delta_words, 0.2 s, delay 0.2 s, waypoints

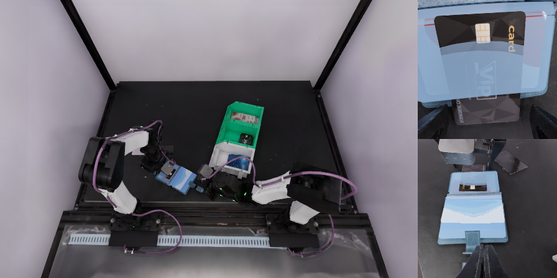R -48 884 336, -74 50 46, 52 0 85, 0. L -241 945 425, 4 100 -7, -55 -4 -83, 65. Camera 965, -1 86 51, 100 2 0

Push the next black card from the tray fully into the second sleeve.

R right 1 down 1 near 1 tipright 1 L right 2 up 21 away 7 tipaway 1 ccw 1 tipright 1 open 1
